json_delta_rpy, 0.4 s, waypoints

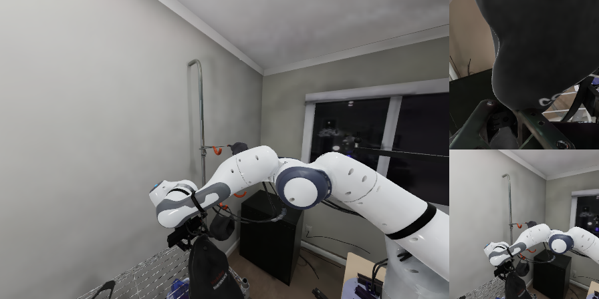R 609 244 98, -27 -41 -87, 35 80 -48, 65. Camera 139 564 633, 70 -70 -16, -71 -71 0

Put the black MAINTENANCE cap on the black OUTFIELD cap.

{"arm": {"position": {"x": 9.2, "y": 4.7, "z": -10.6}, "rotation": {"roll": 0.4, "pitch": -1.0, "yaw": -0.7}, "grip": 0.55}}
